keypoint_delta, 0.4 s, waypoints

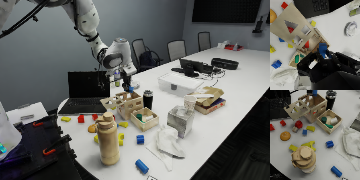R -49 439 911, 8 95 30, 24 -31 92, 32. Camera 630, 0 44 90, 100 1 0

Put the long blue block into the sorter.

R513581522509489531493508472
